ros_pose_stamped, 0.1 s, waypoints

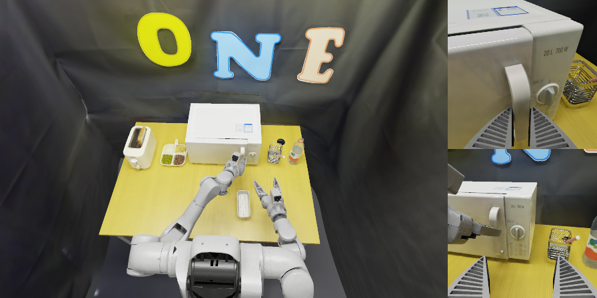R 434 -214 209, 92 16 -37, 17 -98 0, 94. L 605 -98 155, 77 -30 -57, -36 -93 0, 22. Camera -111 -39 1319, 55 3 -83, 4 -100 -2
right_pose: {position: {x: 0.4338, y: -0.2136, z: 0.2093}, orientation: {x: -0.824, y: -0.073, z: -0.560, w: 0.048}}
right_gripper: {position: 0.0944}
left_pose: {position: {x: 0.6047, y: -0.0978, z: 0.1554}, orientation: {x: 0.871, y: -0.163, z: 0.456, w: 0.086}}
left_gripper: {position: 0.0224}

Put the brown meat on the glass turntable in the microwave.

right_pose: {position: {x: 0.4339, y: -0.2134, z: 0.2090}, orientation: {x: -0.823, y: -0.077, z: -0.560, w: 0.050}}
right_gripper: {position: 0.0958}
left_pose: {position: {x: 0.6045, y: -0.0984, z: 0.1564}, orientation: {x: 0.872, y: -0.166, z: 0.453, w: 0.088}}
left_gripper: {position: 0.0436}
